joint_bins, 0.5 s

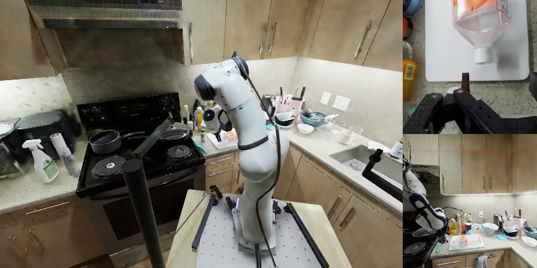R joints 57 37 -42 -119 -104 178 23, 594 185 124, 62 -15 -77, -75 -40 -53, 67. Camera -523 156 811, 85 12 -52, 13 -99 0

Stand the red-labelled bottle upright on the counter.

127 129 132 129 118 124 134 191
